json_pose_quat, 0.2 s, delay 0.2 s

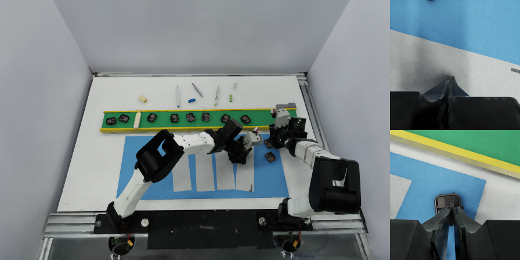R 337 -312 45, 67 18 -72, 26 -97 0, 3. L 245 -184 22, -11 -76 -64, -96 -8 26, 0. Camera -162 26 962, 52 0 -86, -1 -100 -1
{"right": {"position": [0.337, -0.312, 0.045], "rotation": [0.051, -0.919, -0.120, -0.372], "gripper": 0.003}, "left": {"position": [0.245, -0.184, 0.022], "rotation": [0.363, 0.701, -0.574, 0.218], "gripper": 0.000}}

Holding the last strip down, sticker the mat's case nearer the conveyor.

{"right": {"position": [0.335, -0.313, 0.044], "rotation": [0.051, -0.921, -0.118, -0.368], "gripper": 0.000}, "left": {"position": [0.241, -0.181, 0.016], "rotation": [0.361, 0.704, -0.576, 0.203]}}
